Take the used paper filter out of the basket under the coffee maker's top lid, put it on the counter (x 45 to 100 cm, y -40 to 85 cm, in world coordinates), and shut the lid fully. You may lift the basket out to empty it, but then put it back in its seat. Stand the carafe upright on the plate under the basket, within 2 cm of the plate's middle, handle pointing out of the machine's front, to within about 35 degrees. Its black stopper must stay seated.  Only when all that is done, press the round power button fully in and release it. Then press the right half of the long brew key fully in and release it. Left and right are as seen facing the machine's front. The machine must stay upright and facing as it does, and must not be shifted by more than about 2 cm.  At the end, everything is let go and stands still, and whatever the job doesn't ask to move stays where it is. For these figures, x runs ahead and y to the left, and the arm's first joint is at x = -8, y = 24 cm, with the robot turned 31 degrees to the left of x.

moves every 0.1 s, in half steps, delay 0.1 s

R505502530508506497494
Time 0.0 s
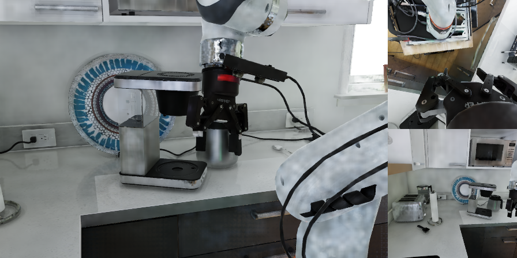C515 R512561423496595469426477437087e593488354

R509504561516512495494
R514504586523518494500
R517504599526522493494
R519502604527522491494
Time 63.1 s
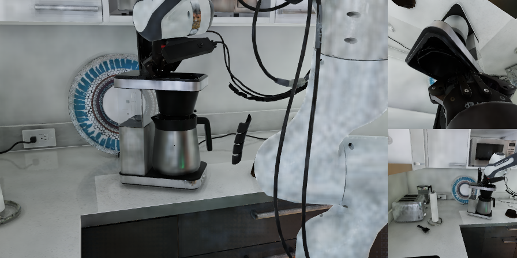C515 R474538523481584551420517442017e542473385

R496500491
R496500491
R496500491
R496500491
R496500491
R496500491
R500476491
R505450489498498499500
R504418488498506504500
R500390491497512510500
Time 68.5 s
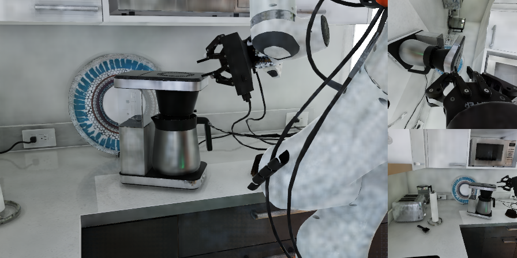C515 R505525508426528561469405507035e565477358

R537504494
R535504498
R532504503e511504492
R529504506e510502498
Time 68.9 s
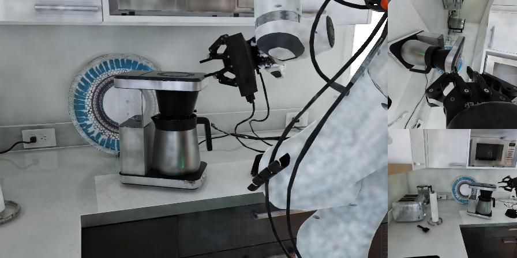C515 R507525506426528561469405506035e566478355

R525504508
R519504507
R516504508
R514502507
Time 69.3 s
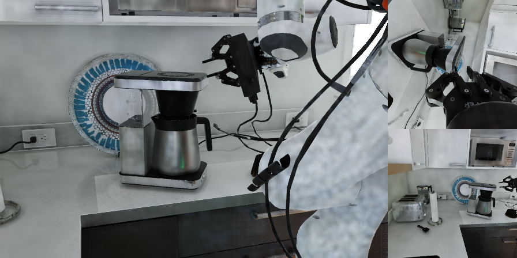C515 R509525506426528561469405506035e566479354

R510502507
R506502505
R504502506
R502500505
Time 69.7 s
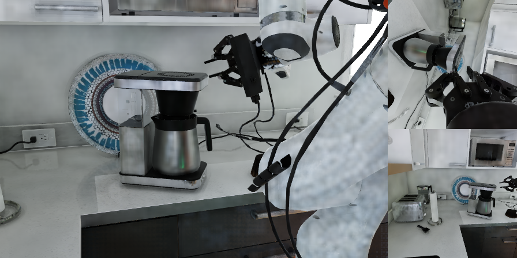C515 R510526506427529562468405506035e567479355

R502500505
hold
hold
hold
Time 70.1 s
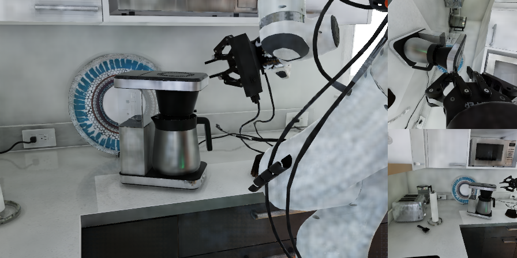C515 R510526507427529562468406507035e567479355

hold
hold
R502528505497496496485
R504560509494492495485
R506584510490488493489
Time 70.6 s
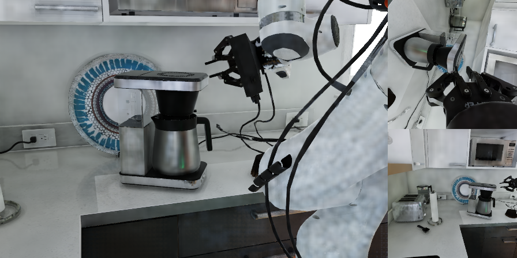C515 R510526507427529562468406507032e567479355

R506600510488484492484
R504606509488482492487
R504604509490480493486
R504602509492480494486
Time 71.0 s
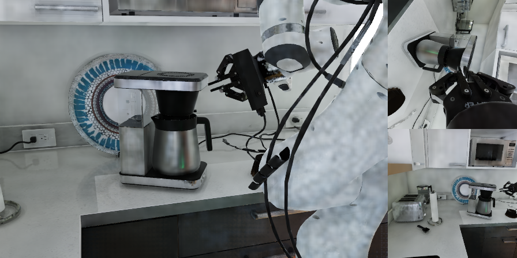C515 R512540508426537556463408512010e566476363

R505598512492482494493
R506594514494482495495
R506592514494484495500
R508594515494484495500
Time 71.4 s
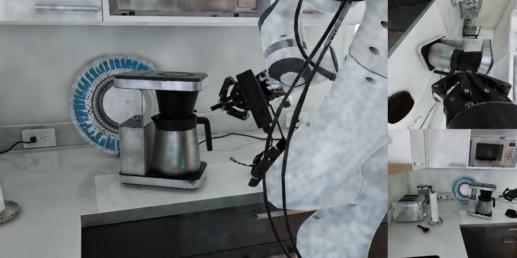C515 R513554509424543549458410514000e564473372

R508592515496484495500
R510592516496484495500
R511594517495484497500
R511592517495486497500
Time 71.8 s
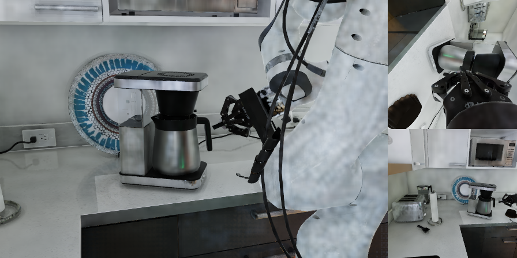C515 R515569510424549542453413516000e561472385

R511594517495486497500
R512596515495484497500
R512594515494484499500
R514594516494486499500
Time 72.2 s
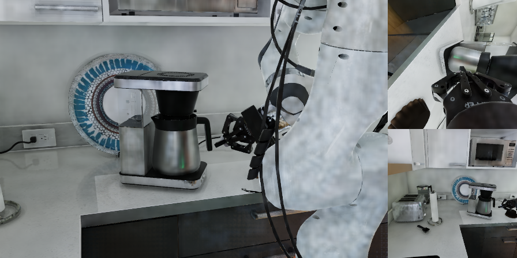C515 R516584511423554535449416518000e558473398

R513596518494486499500
R513592518496486500500
R507586517496488500500
R503576515497490501500
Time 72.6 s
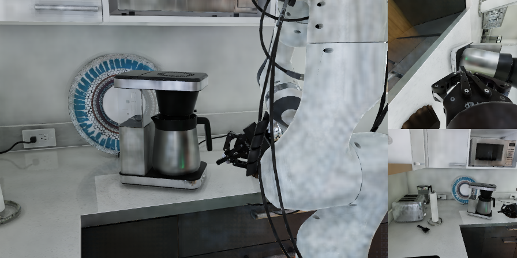C515 R518598513424558529445418519000e555476411

R498564513499492502500
R496546512502492505500
R490534511504494506500
R486526511504498509500
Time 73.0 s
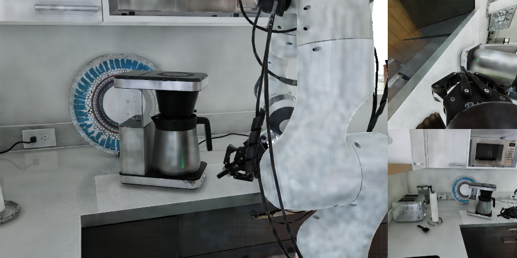C515 R518608514424561524442421519000e552480420

R483520511504500509500
R484516510504500509500e485516526
R484514510504500509500e485514524
R487512509505500507500
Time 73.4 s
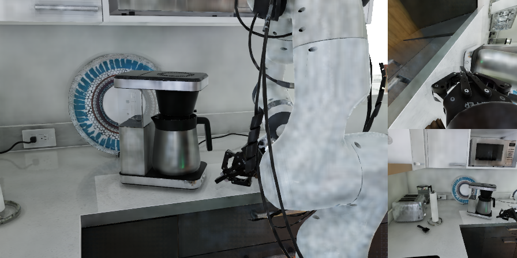C515 R517612514424561523442421520000e550482424

R487514509505500507500
R489510508505500507500
R494506508505500507500
R496502507505500507500
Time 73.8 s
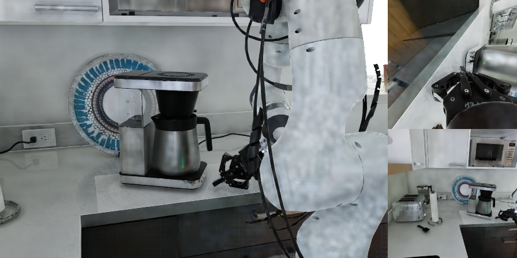C515 R515614514424561523442421519000e549483426

R496498507505500507500
R496496507505500507500
R497494505505500507500
R498496504505500507500
